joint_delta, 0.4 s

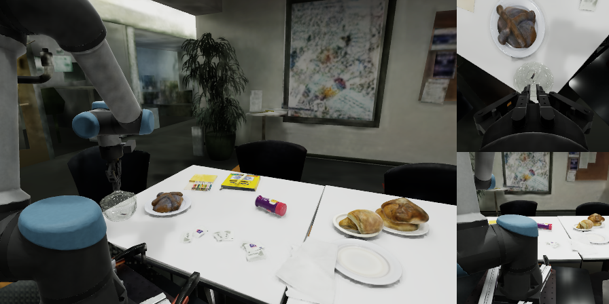R joints -145 -74 117 -133 -90 81, 337 403 134, 0 0 -100, -72 -69 0, 14. Camera -164 -453 512, 79 55 -28, 57 -82 -2

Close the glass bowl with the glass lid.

R500517507479500500486
